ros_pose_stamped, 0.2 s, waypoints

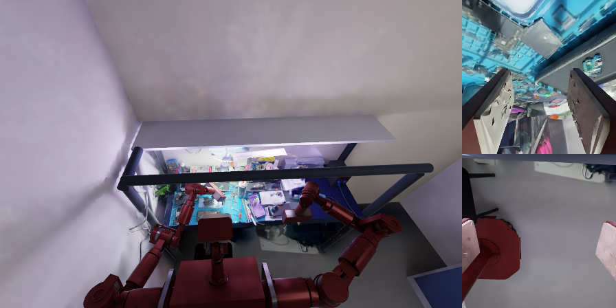R 334 -413 147, 1 -1 -100, 2 -100 1, 74. L 606 -14 65, 40 -40 -82, 77 63 7, 33. Camera -62 -35 1186, 68 -4 -73, -6 -100 0
right_pose: {position: {x: 0.3336, y: -0.4128, z: 0.1466}, orientation: {x: 1.000, y: 0.008, z: 0.007, w: 0.004}}
right_gripper: {position: 0.0740}
left_pose: {position: {x: 0.6058, y: -0.0142, z: 0.0648}, orientation: {x: 0.418, y: 0.859, z: -0.094, w: 0.281}}
left_gripper: {position: 0.0331}

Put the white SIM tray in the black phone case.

right_pose: {position: {x: 0.3336, y: -0.4128, z: 0.1465}, orientation: {x: 1.000, y: 0.008, z: 0.007, w: 0.004}}
left_pose: {position: {x: 0.5618, y: -0.0173, z: 0.0618}, orientation: {x: 0.529, y: 0.813, z: -0.098, w: 0.221}}
left_gripper: {position: 0.0329}
